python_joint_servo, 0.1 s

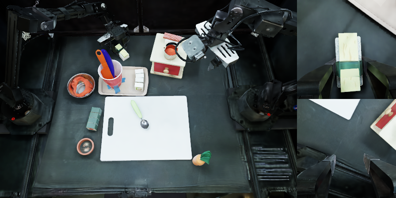R joints -19 -22 15 5 91 -46, 67 -220 279, -4 10 -99, 89 46 1, 42. L joints 53 40 -11 -34 72 118, 309 95 16, -43 -34 -84, -61 79 -1, 36. Camera -309 -28 843, 40 -1 -91, -2 -100 0
right.servo_j([-0.335, -0.376, 0.263, 0.086, 1.589, -0.802])
right.gripper.move(0.042)
left.servo_j([0.928, 0.698, -0.194, -0.594, 1.264, 2.065])
left.gripper.move(0.036)

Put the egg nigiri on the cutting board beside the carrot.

right.servo_j([-0.216, -0.437, 0.322, 0.065, 1.622, -0.763])
left.servo_j([0.928, 0.696, -0.192, -0.594, 1.261, 2.065])
left.gripper.move(0.000)
